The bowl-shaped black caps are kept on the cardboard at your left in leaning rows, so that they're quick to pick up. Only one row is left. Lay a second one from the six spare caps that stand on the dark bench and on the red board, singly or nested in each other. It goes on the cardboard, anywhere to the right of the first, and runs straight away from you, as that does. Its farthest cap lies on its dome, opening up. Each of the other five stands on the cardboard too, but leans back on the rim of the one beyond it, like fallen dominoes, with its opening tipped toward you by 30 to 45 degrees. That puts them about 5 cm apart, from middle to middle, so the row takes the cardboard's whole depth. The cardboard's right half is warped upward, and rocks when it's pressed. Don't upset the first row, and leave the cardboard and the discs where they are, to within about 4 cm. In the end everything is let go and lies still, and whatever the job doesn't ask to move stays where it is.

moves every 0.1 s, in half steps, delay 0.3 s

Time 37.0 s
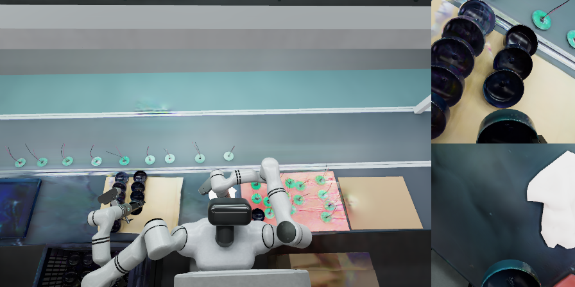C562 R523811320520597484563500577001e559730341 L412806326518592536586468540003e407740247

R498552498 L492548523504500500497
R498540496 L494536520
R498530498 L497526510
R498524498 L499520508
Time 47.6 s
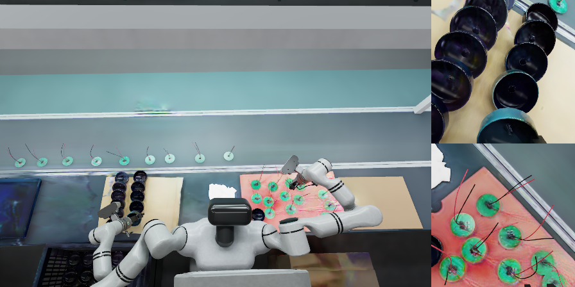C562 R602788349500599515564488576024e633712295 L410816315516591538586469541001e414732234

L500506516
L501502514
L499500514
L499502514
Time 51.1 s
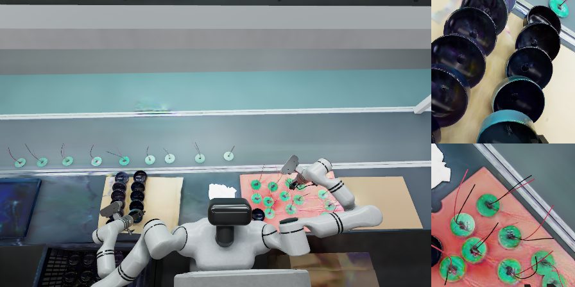C562 R602788349500599515564489576024e633712295 L410820319515590542586467539009e415737236

hold
hold
hold
hold
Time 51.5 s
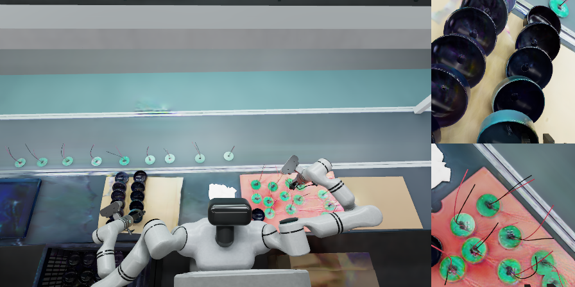C562 R602788349500599515564489576024e633712295 L410820319515590542586467539023e415737235

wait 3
L499486492
L500470484
L518444478
L536426479
L529446531488492495500
L514474580479480492500
L529488613478484494500
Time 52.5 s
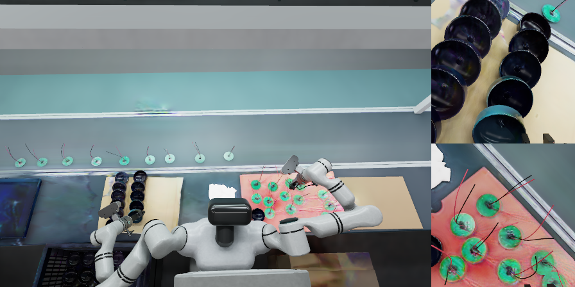C562 R602788349500599515564489576024e633712295 L412811317515589543586467539023e414733235

L549498611477484494500
L580498590480486494500
L599496572484490494500e485542649
L616500546486492495500e507548635
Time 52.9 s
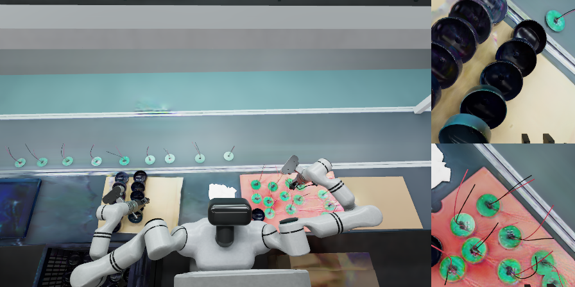C562 R602788349500599515564489576024e633712295 L420807334517594529573468561023e400732257

L625498538488490495500
L626498524488492495500
L627498518490494495500
L630500511492496495500
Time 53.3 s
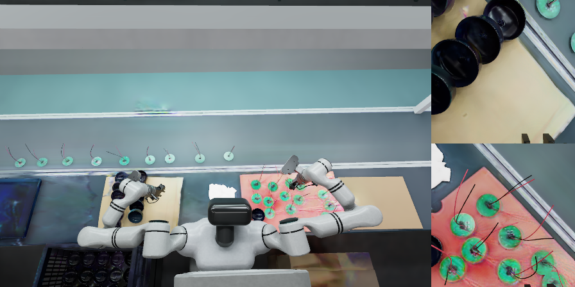C562 R602788349500599515564489576024e633712295 L439807343518596521564473571023e397738283

L630500507492496495500e582544603
L629498501492494495500e595544594
L631500495490494495500
L632500491490494495500
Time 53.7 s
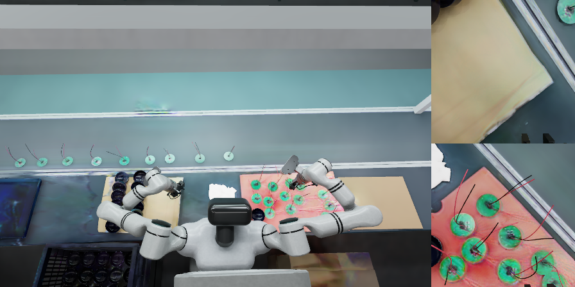C562 R602788349500599515564489576024e633712295 L464808346520597514557476579023e407745305

L630500489490494495500
L628500484490494495500
L628500482492494495500
L627500478492494497500e616510525
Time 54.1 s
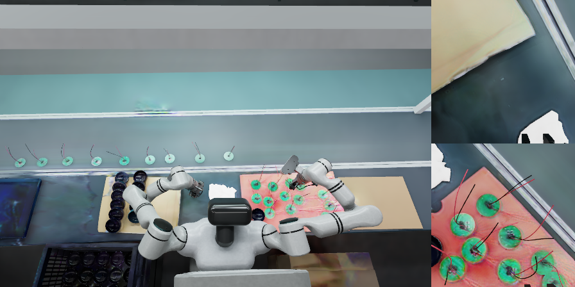C562 R602788349500599515564489576024e633712295 L490808345523597509550480584023e427751321

L627500476490494495500e613502517
L628500470488492495500
L628500470490492495500
L628500464490492495500
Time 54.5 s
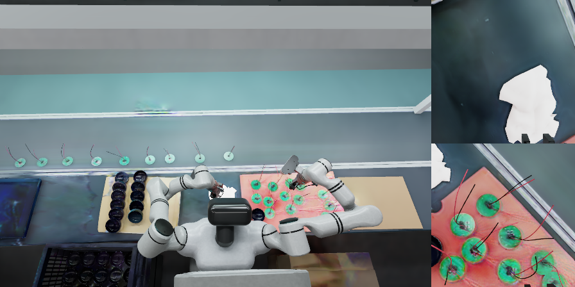C562 R602788349500599515564489576024e633712295 L515809341525597504543485589023e449753328

L626500462491490493500e588468503
L625500460489490493500e582462500
L620500462488492495500
L608500462490492495500
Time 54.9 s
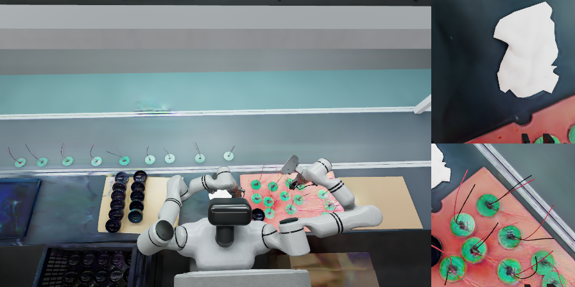C562 R602788349500599515564489576024e633712295 L540809336529596498535491593023e469750329

L598498463492492495500
L569498475494494495500
L548498483496496498500
L521500494
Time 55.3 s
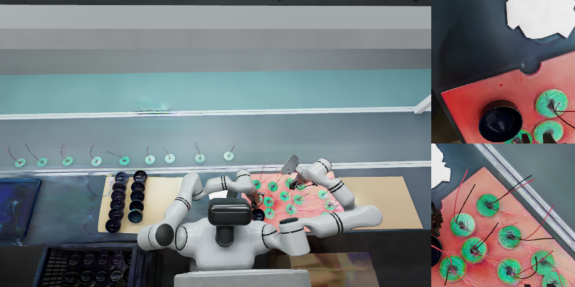C562 R602788349500599515564489576024e633712295 L563810328533594492527498596023e484742328

L508498499
hold
hold
hold
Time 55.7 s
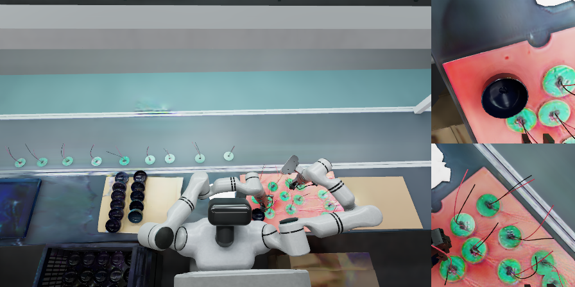C562 R602788349500599515564489576024e633712295 L571809325535593491524501597023e491735328

L492512503496500500500
L485522505492500501500
L475542506485500505500
L471554505479500506500
L478556504483496504500
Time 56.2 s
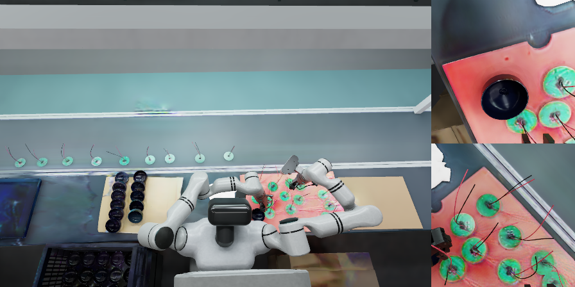C562 R602788349500599515564489576024e633712295 L570811326534593488524503597023e490736328

L488550499492496501500
L497540494
L498530496
L502512496500500500477
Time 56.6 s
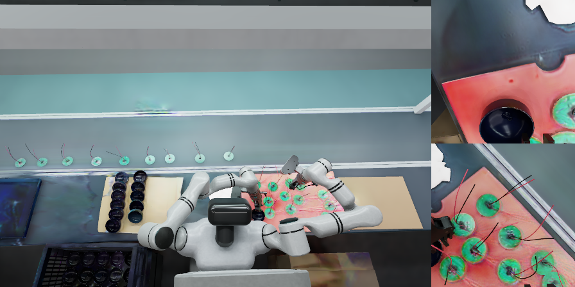C562 R602788349500599515564489576024e633712295 L565821326532593479524514596023e490736328

L500504500500500500476
L500500500500502500487
hold
hold
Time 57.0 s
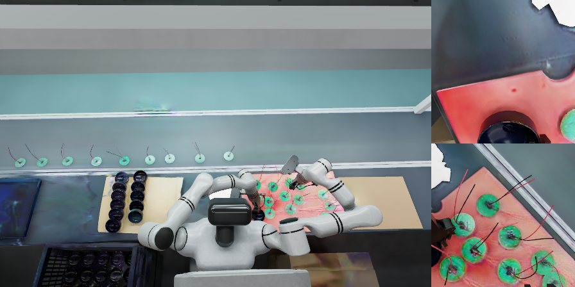C562 R602788349500599515564489576024e633712295 L565826325532592478523515596007e491735327

hold
L500486500
L500472500
L500446504
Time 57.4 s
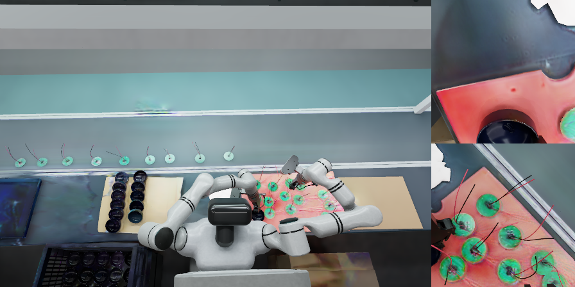C562 R602788349500599515564489576024e633712295 L565826325532592478524515596002e492734327

L500428504
L499420506
L499422506
L499440506e495450514
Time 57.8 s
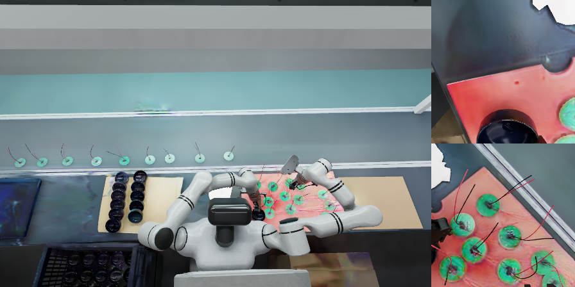C562 R602788349500599515564489576024e633712295 L565819325531592478524515596002e490730330

L500458504e497460508
L502478504
L502492502
hold
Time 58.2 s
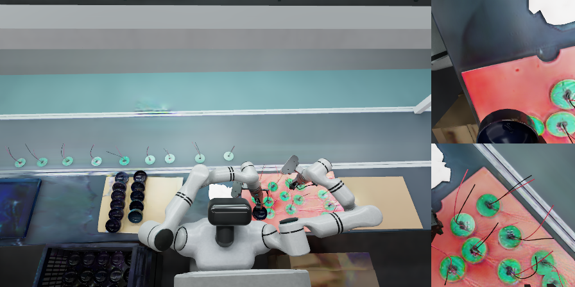C562 R602788349500599515564489576024e633712295 L565806325531592478524515596002e488722333

hold
hold
hold
hold
L482500502502502500499
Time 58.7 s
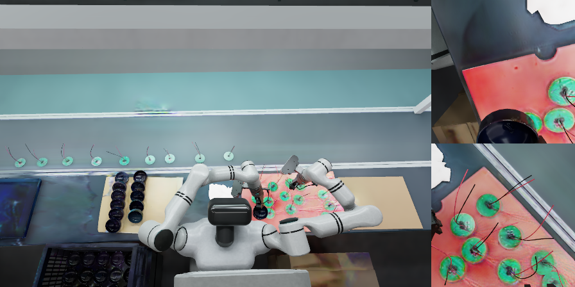C562 R602788349500599515564489576024e633712295 L565804326531592478524514596002e488719333

L463500506504504500499
L430502519508506501499
L407500525512510501499
L386500531514512503499
L378500534516512504499
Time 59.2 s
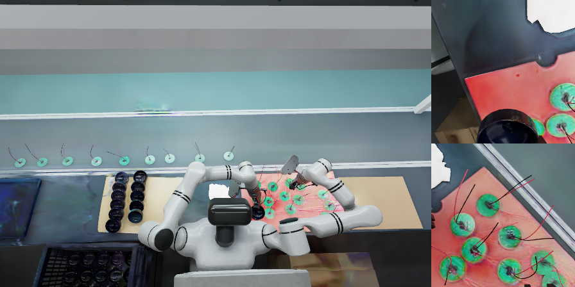C562 R602788349500599515564489576024e633712295 L560804325530593479527513595002e483718336

L372502534516510504499
L372500532514510501499
L372500532514510501499e380498496
L370502531514510503499e381502486
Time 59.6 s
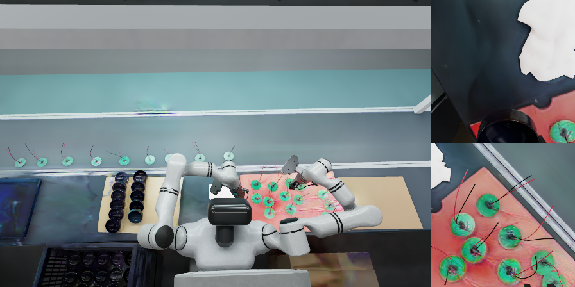C562 R602788349500599515564489576024e633712295 L537804329526595485537504593002e464715342

L369504527514510503499
L367502525514510503499
L367502521514510503499
L367502519512508503499
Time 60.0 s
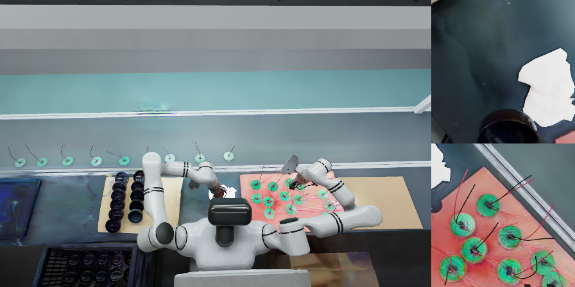C562 R602788349500599515564489576024e633712295 L511805334523597492546496589002e441713340

L366502517512508503499e389492423
L366502515514508503499e396492409
L363504505512508505499
L363504501512508505499
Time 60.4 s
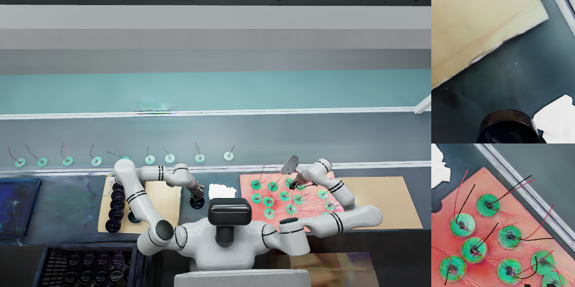C562 R602788349500599515564489576024e633712295 L485805338521598499555488583002e418708330

L366502495514508503499
L365502487514508503499
L366502473516510506499e468452372
L367502463516510506499e486448376
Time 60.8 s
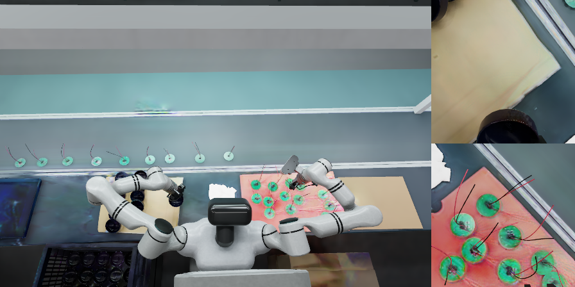C562 R602788349500599515564489576024e633712295 L459805339519598507564482575002e401703310

L378506434516512506499
L385504420518510506499
L406504396518512506499
L419504384518510506499
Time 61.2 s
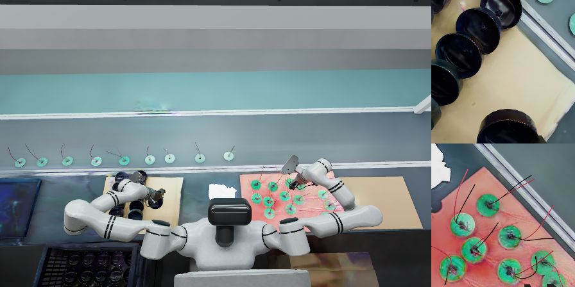C562 R602788349500599515564489576024e633712295 L434805335519597518574474562002e396693286

L440506374516508506499e539500351
L447506364516508506499e554526318
L456504375514506505499e563530333
L466502398510500503499e563526368
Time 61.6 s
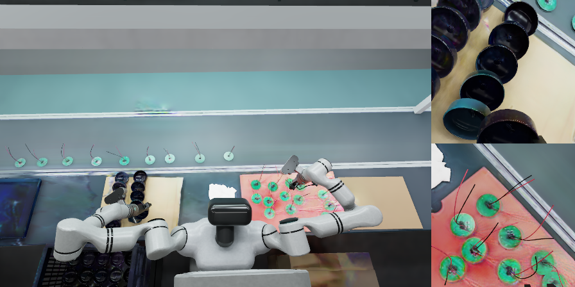C562 R602788349500599515564489576024e633712295 L420805320519594528583469546002e401684267

L485502444502492498499
L501500490
hold
hold
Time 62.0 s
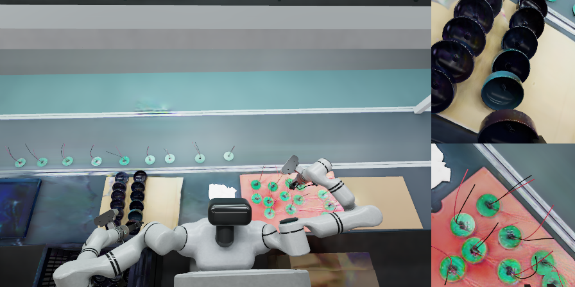C562 R602788349500599515564489576024e633712295 L413806302519592534587468539001e409688243

hold
L498516504
L493532511498498500499
L488548525
L485556531500500504499
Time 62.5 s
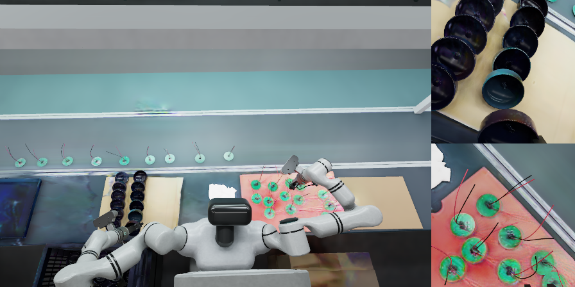C562 R602788349500599515564489576024e633712295 L413806301519592534586468539001e409690242

L489544529
L493530527
L496522518
L499518514
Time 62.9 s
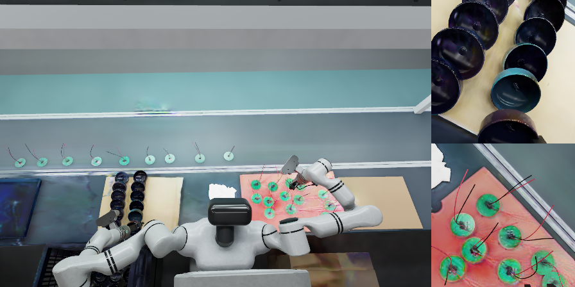C562 R602788349500599515564489576024e633712295 L411816304518593533585469542001e403696247

L497510508502502500514
L499502506502502500507
hold
hold
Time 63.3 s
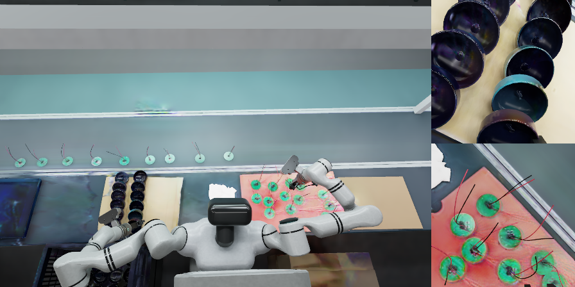C562 R602788349500599515564489576024e633712295 L410820307518593533586469541002e401700249

hold
hold
hold
L500500500500500500518
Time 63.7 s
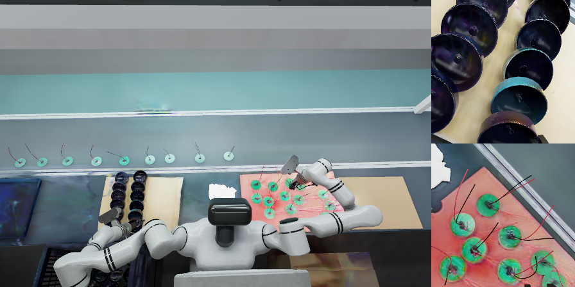C562 R602788349500599515564489576024e633712295 L410820307518592534586469540006e400701249

L498500500500500500518
L498500500500500500512
hold
hold
hold
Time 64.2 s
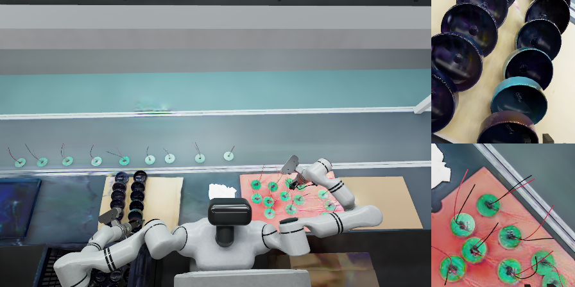C562 R602788349500599515564489576024e633712295 L410820307518592534586469540022e401701249

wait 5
L501484492
L502470482
L505442466
L508420455
L509416447
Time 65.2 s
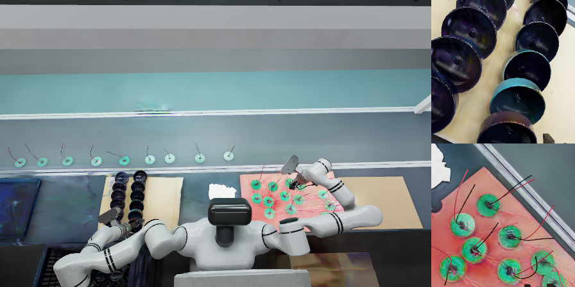C562 R602788349500599515564489576024e633712295 L410818307518592534586469540023e402699248

L511418445494496499500
L510438457496496500500
L509460467
L506482484
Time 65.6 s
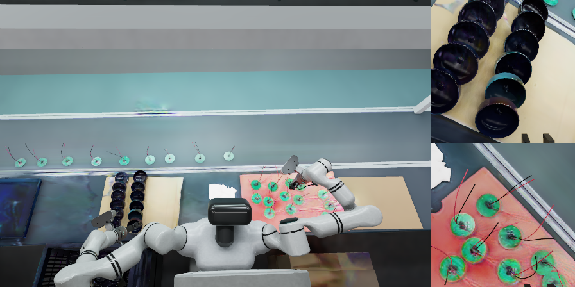C562 R602788349500599515564489576024e633712295 L412802301518592535587469538023e412687241

L503496494
hold
hold
hold
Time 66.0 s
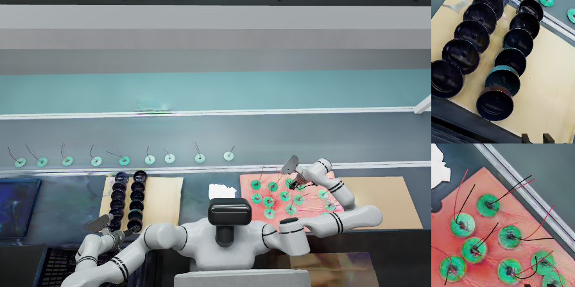C562 R602788349500599515564489576024e633712295 L413795295517593534586469540023e420680238

hold
hold
hold
hold
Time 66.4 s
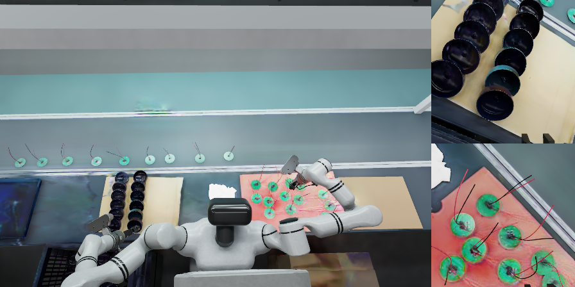C562 R602788349500599515564489576024e633712295 L413795295517593534586469540023e420680238

hold
hold
hold
hold
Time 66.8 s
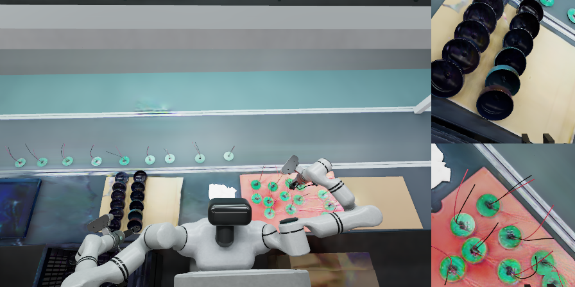C562 R602788349500599515564489576024e633712295 L413795295517593534586469540023e420680238

hold
hold
hold
hold
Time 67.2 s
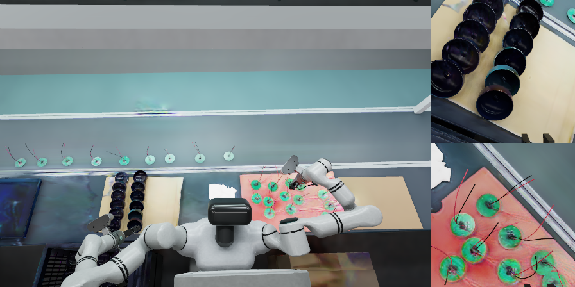C562 R602788349500599515564489576024e633712295 L413795295517593534586469540023e420680238

done
